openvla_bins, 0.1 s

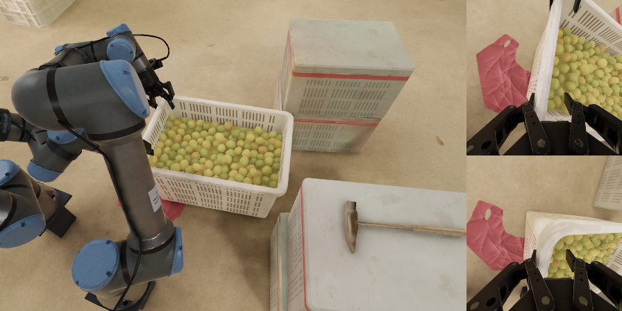R -263 -182 1094, 38 73 57, 92 -23 -32, 57. L -307 -4 964, 36 21 91, 92 -23 -32, 57. Camera 1073, 0 -57 -82

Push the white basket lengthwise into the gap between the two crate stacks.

129 128 128 128 128 128 164 128 128 128 128 128 128 164
